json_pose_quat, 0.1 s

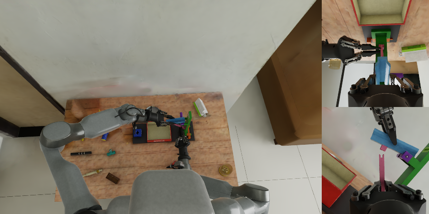R 481 -158 95, 100 2 0, 2 -76 65, 11. L 491 -116 186, 1 -86 -52, 100 2 0, 30. Camera 48 -18 1272, 44 -2 -90, -4 -100 0
{"right": {"position": [0.481, -0.158, 0.095], "rotation": [0.238, 0.661, 0.255, 0.664], "gripper": 0.011}, "left": {"position": [0.491, -0.116, 0.186], "rotation": [0.350, 0.610, 0.621, -0.346], "gripper": 0.030}}

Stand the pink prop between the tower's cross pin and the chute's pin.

{"right": {"position": [0.482, -0.158, 0.096], "gripper": 0.000}, "left": {"position": [0.492, -0.115, 0.183], "rotation": [0.378, 0.594, 0.604, -0.374], "gripper": 0.000}}
